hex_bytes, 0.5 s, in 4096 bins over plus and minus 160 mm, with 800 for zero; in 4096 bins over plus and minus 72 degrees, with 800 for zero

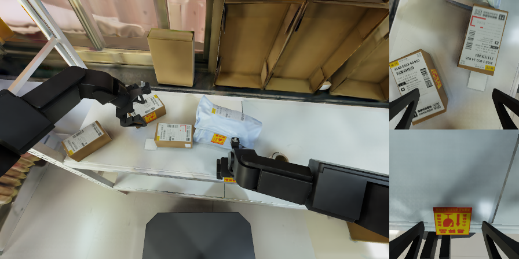R 137 633 172, 0 100 1, 100 0 -5, 76. L -187 514 364, 43 90 10, 19 1 -98, 99. Base. Camera 651, 0 87 50, 100 0 0

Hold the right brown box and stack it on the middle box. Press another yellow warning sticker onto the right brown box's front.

8068048377FC8008033D7A09A249AE7627D9970000800800800
